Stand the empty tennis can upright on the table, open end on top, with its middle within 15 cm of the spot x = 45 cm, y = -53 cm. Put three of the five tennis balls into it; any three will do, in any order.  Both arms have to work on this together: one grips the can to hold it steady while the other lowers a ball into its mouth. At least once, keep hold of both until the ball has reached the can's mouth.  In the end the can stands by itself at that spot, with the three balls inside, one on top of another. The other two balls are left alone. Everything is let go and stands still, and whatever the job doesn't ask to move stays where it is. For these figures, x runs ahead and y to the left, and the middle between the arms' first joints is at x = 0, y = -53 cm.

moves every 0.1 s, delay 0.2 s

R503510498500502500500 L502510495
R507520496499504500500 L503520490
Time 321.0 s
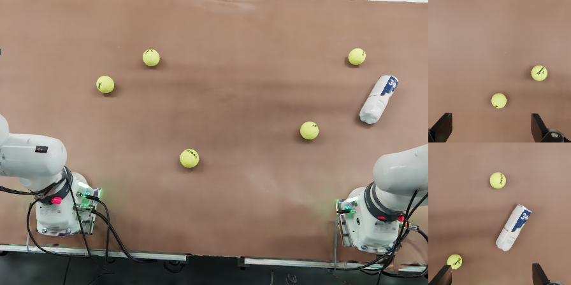C566 R649658446501600492600499494084e639614337 L383660464504600504600495508084e375614345

R513538493499507500500 L506538481500501501500
R519553489499510500500 L509551471500502501500
R524567483499512501500 L512564460500503501500
R526574477499514501500 L513572452501503501500
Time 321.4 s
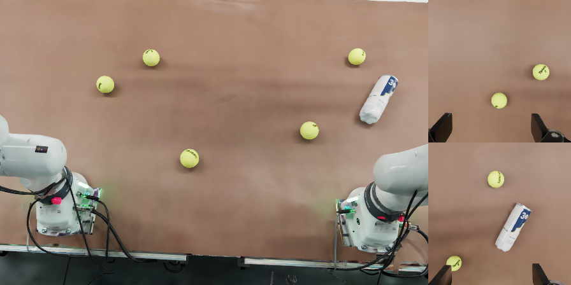C566 R652666447500600490599499490084e639614336 L384669463504600502600496508084e375613342

R526576472499515501500 L513576448501504502500
R524576470499516501500 L513578446501504502500
R522576470500516501500 L513578447501504502500
R521575471500516502500 L512578449502504501500
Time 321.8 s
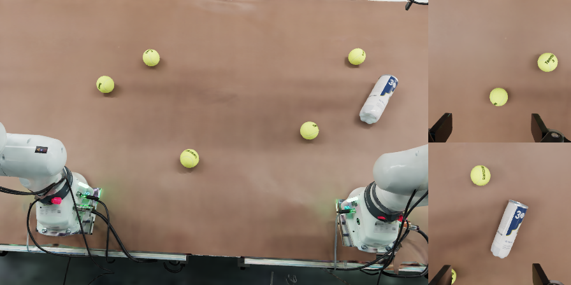C566 R661690443499599487597498476084e641614335 L388693452503600500600497505084e375612333

R520575472500515502500 L511577452502503501500
R518574474500516503500 L511577453502503501500
R516573477500516503500 L511575457501503501500
R514573481500515503500 L511572461501503501500
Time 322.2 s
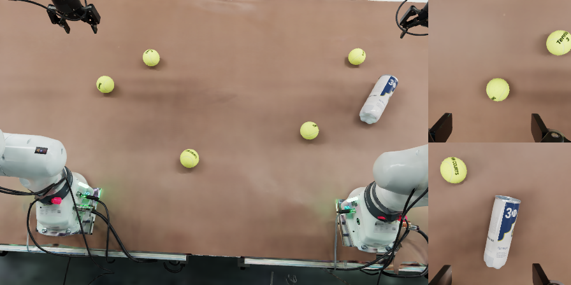C566 R669715436496599485592498462084e642614335 L391719439502600499600498502084e375611327

R510566486499514502500 L509563470
R507559489499512502500 L508556478501502501500
R502543493500510502500 L506543488
R500531496501508502500 L505534495
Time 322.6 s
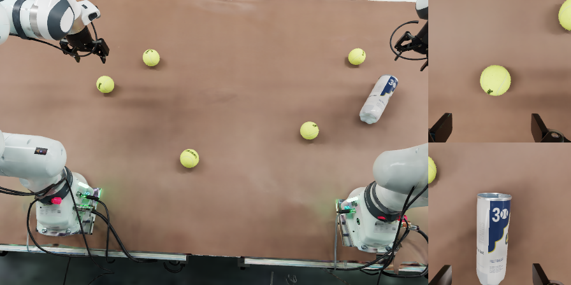C566 R673736430493598484587498450084e644615339 L393740428500600499600500499084e376611328

R498516498501505501500 L504520500
R498506499501504501500 L504510502
R498500500501503501500 L503503502
R498498500502502501500 L503499502
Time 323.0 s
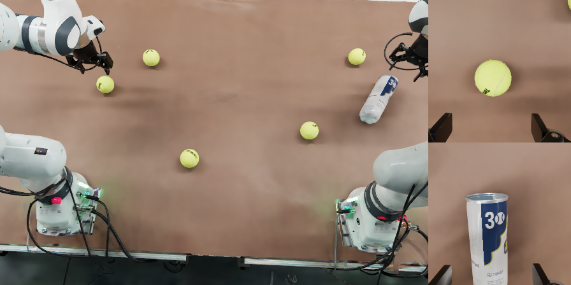C566 R674744429492598484584498446084e645616343 L393748426500600499600500498084e376611332

R498498500 L503498502
R498498500 L503498502
R498498499 L503499501
R499498498
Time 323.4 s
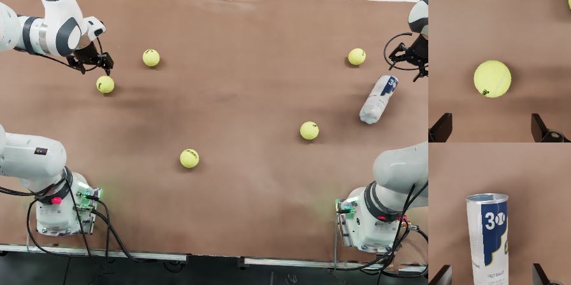C566 R674744429491598484584499445084e645616343 L393748426501600499600499498084e376612333

R499498498
R499498498
R499497498
R498497498
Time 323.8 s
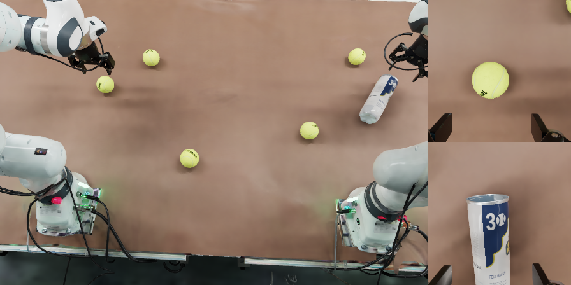C566 R674745429491598485583500444084e645616343 L394748427500600500600500498084e376612333

R499497499
R499498499
hold
hold
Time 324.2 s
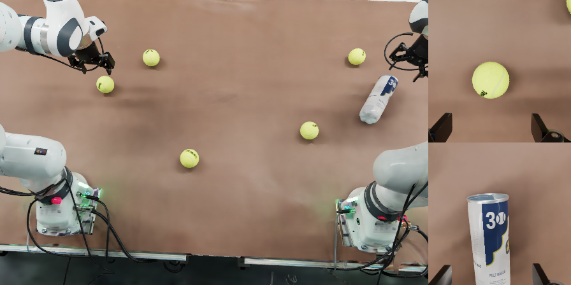C566 R673744429491599486583500444084e645616342 L394748427500600500600500498084e376612333

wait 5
R497510501 L498506505
R495519502 L497513510
R491537502 L495527518
R489553503 L493542524
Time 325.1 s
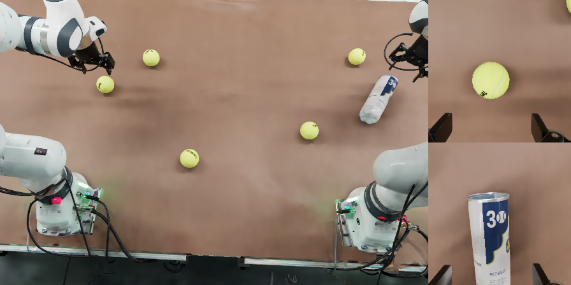C566 R673744429491599486583500445084e645616342 L394749427500600501600500498084e376612335

R490564501 L493554524
R492569500 L493561522
R495562499 L495558518
R497554499 L496551514
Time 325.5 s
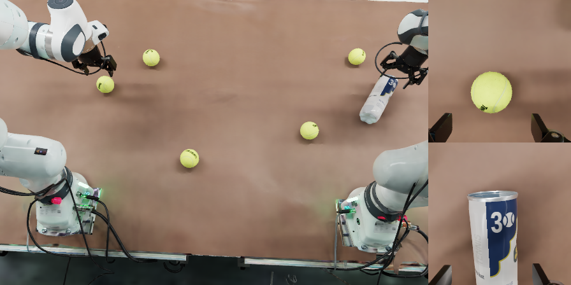C566 R669759428490599487583501444084e645618348 L393759431500600502600500498084e377614344

R498541499 L496540511
R498533499 L496531509
R498524498 L495523506
R498519497 L495518504
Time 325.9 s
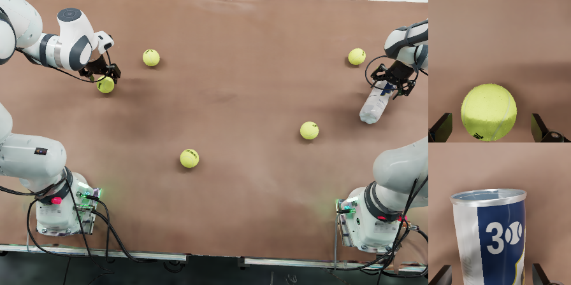C566 R668772426491599486582500443084e647622356 L393772432500600501600500498084e378618356

R498514497 L495514503
R498512498 L495512502
R499510499 L495510503
R499509501 L495508503
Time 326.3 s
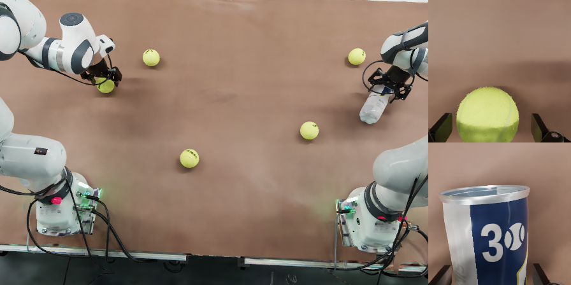C566 R667775425491599486582500443084e647624358 L393775432500600501600500498084e378620360

R500508501 L495508503
R500508502 L495507503
R500508502 L495507503
R500508502 L496507503
R500507502 L497505503
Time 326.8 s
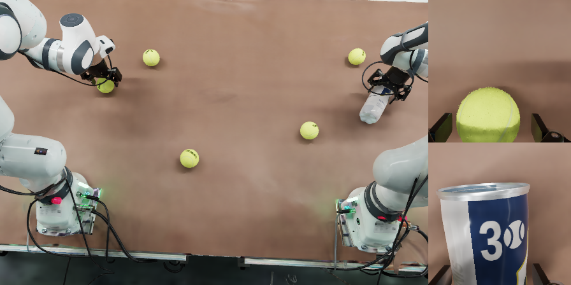C566 R667776425491599486583500444084e647624358 L393776431500600500600500498084e378620361

R500505502 L499503504
R500503503 L500501503
R500500503 L500499502
R500499504
